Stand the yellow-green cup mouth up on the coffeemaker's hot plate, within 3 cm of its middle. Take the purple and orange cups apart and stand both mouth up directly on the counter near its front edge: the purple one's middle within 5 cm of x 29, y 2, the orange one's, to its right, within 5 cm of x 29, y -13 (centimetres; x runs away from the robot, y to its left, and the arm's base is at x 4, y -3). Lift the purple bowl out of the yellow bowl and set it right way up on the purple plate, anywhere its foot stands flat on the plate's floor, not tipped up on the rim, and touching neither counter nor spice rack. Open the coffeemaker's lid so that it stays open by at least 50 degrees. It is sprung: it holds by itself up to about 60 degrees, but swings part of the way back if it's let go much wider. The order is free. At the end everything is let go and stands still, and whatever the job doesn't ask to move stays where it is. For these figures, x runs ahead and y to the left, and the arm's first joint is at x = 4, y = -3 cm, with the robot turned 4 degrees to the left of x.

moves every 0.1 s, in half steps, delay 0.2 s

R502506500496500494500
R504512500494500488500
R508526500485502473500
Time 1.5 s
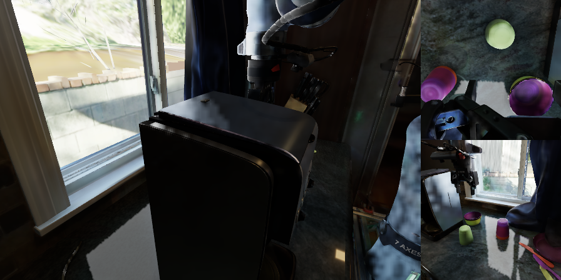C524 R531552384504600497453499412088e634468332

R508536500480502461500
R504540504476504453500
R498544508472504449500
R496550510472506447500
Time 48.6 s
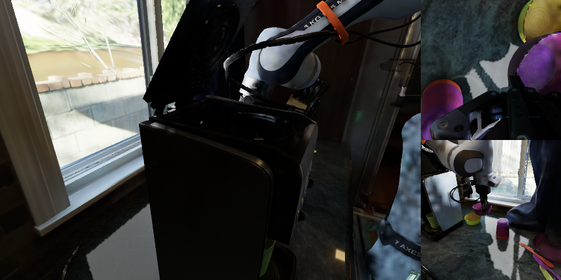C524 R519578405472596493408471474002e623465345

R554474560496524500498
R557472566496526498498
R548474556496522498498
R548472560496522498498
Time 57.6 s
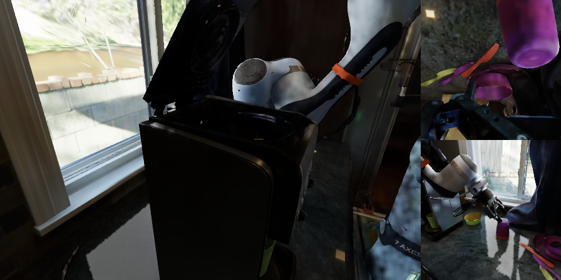C524 R538581431520575563406497533088e607464340

R472508495512502494500
R474508495510502494500
R476508495510500494500
R474508493510500494500
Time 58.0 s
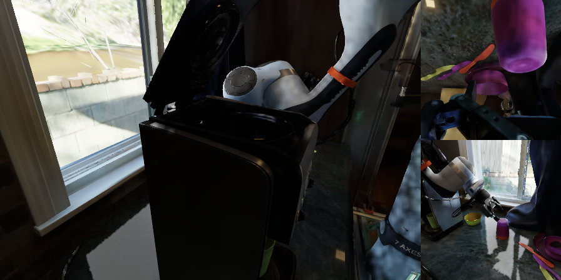C524 R534582428523570567406499533088e604464341

R476508495510500494500
R478508497508502496500
R482508501506502498500
R486506503
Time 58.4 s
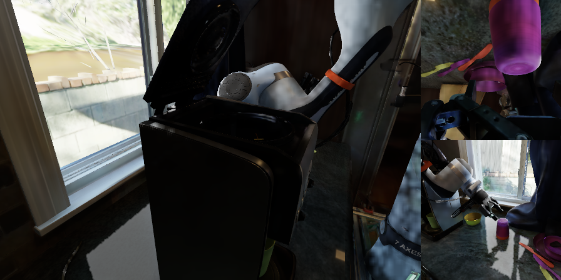C524 R532582426524568570405500532088e603464342

R488506506
R490506506
R490506506
R490506504
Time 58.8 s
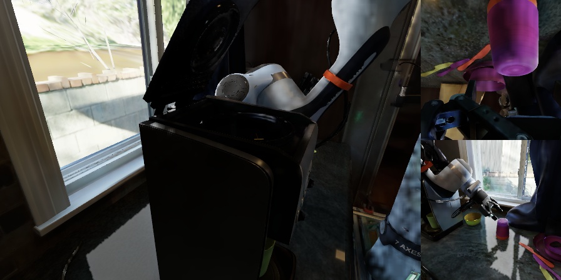C524 R532582427524567570406500533088e602465343

R494506502
R496504502
hold
hold
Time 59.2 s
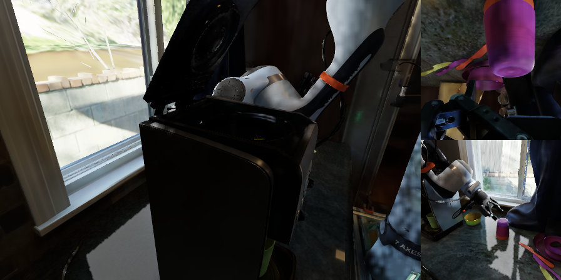C524 R530583427525566571406500533088e600465344

R504498502
R504498500
hold
hold
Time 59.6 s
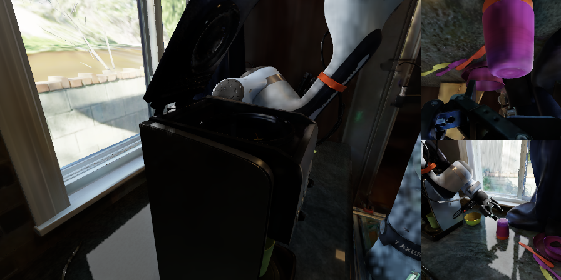C524 R530583427525566571406500534088e600465345

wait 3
R504504502
R504510504
R506528508
R508546512
R507566516
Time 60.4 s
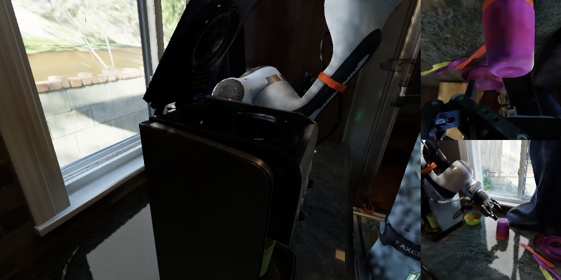C524 R530583428525566571406500533088e599465345

R507578518
R505578518
R503570518
R499554514
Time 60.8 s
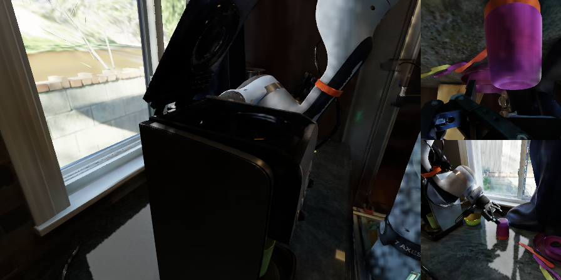C524 R532590430526564572406501533088e596466350

R494538510
R490524508
R488516506
R490512506
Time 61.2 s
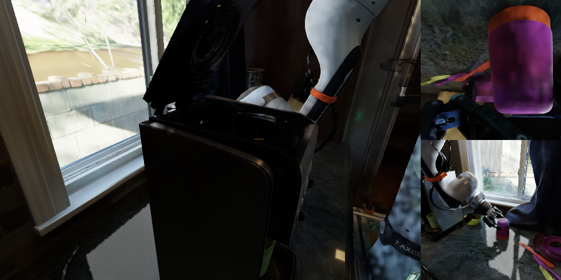C524 R534596431526564572406501533088e592467354

R492512506
R494512504
R496510502
R496506500500500500460
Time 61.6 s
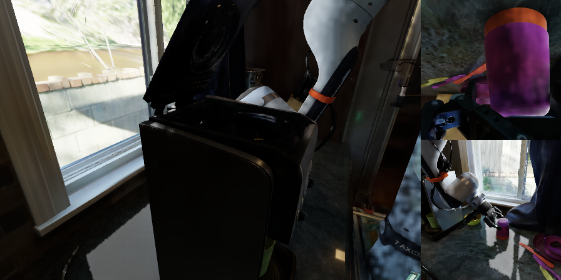C524 R533597432525566571406500533088e592467354

R496502498500500500460
R498500498500500500460
R500498498500500500460
R502482498500500500460
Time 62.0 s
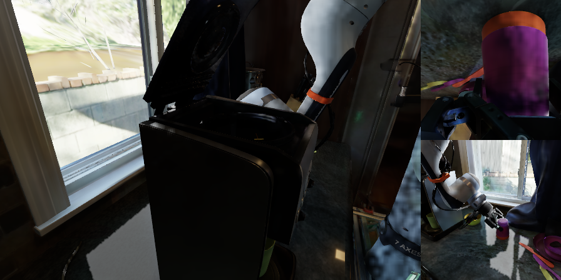C524 R532598432525566571406500533067e591468355

R502466498500500500460
R502432498500500500460
R504402496
R508380494
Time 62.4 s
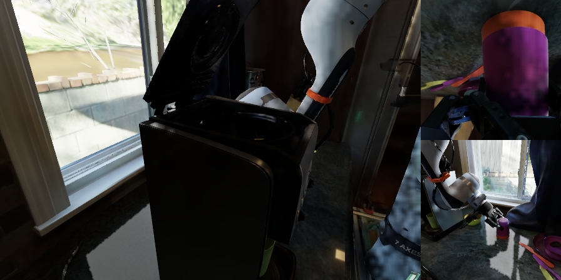C524 R531596433525566571406499534066e593467354

R512372490498498498490
R519398479486498501490
R523428469474498505490
R528460459460498508490
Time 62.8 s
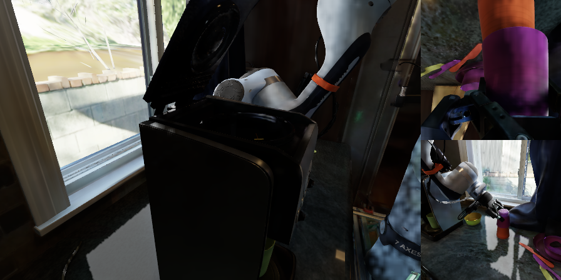C524 R529581433523568569406498533066e600465347

R528484455451498514490
R526494451447496516490
R522500447447496518490
R518500443445494520490
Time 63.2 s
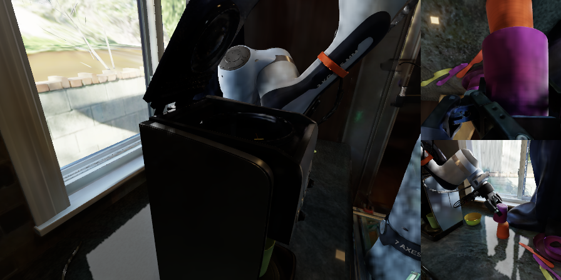C524 R531577429520580556406500535066e606464341

R515502439445494520490
R513502438445494522490
R513502438445494522490
R515510433445494520490
